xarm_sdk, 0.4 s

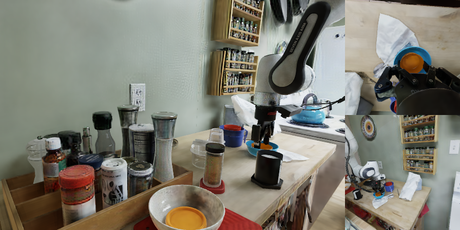R 381 11 27, 0 0 -100, -4 100 0, 76. Camera 42 780 292, 73 -66 -19, -66 -75 3
arm.set_servo_cartesian([381.1, 10.8, 27.0, 179.8, -0.1, -177.9])
arm.set_gripper_position(736)

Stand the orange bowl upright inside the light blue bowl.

arm.set_servo_cartesian([381.3, 10.8, 27.1, 179.8, -0.1, -177.9])
arm.set_gripper_position(850)
